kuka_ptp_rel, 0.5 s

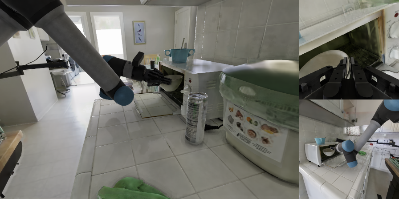R joints -172 -39 96 -214 -131 33, 753 72 137, 78 -56 -29, -63 -72 -29, 6. Camera 411 -460 305, 40 84 -37, 90 -44 -4

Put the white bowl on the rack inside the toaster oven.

PTP_REL {A1 -0.61, A2 1.77, A3 -3.61, A4 1.64, A5 0.56, A6 -0.30}
GRIP(0.0)
